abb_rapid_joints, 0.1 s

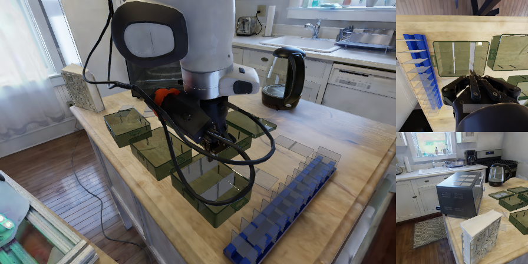R joints -26 9 -23 -137 15 147 -42, 337 -384 79, 10 1 -100, 32 95 4, 2. Camera 9 -560 384, 71 45 -54, 52 -85 -4
MoveAbsJ [-26.1,8.8,-23.5,-137.4,14.6,146.9,-41.8], vmax, fine, tool0;
g_MoveTo 2.0;

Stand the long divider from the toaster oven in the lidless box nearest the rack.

MoveAbsJ [-26.2,9.2,-23.4,-137.2,14.9,147.0,-41.9], vmax, fine, tool0;
g_MoveTo 0.0;
